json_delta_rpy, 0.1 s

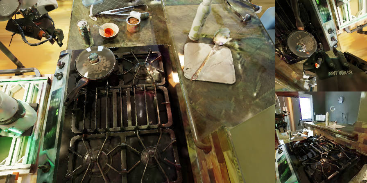R 225 265 194, 6 4 -100, -91 41 -4, 41. Camera 559 -309 798, 3 46 -89, 100 -5 0

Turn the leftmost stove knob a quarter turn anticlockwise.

{"arm": {"position": {"x": -0.3, "y": 0.3, "z": -0.1}, "rotation": {"roll": -0.3, "pitch": -0.1, "yaw": 0.0}}}
